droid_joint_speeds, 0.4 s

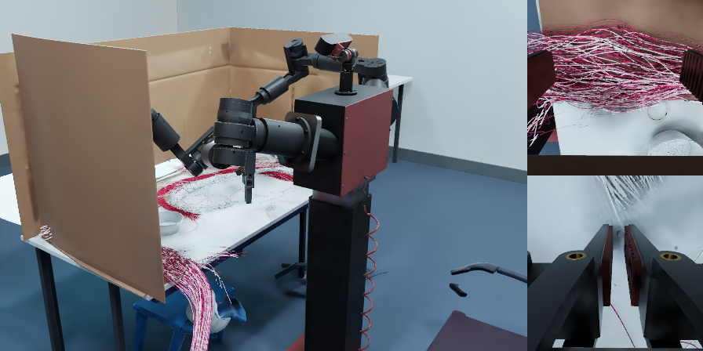R joints 1 65 -8 -76 97 67 23, 420 -139 16, 1 0 -100, 77 -64 1, 9. L joints 6 106 -140 -105 86 142 -33, 372 477 193, -1 3 -100, 100 2 -1, 86. Camera -817 1438 848, 56 -76 -34, -81 -59 0

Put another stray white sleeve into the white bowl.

[0.00, 0.00, 0.00, 0.00, 0.00, -0.01, 0.00, 1.00, 0.00, 0.00, 0.00, 0.00, 0.00, 0.00, 0.00, 0.00]
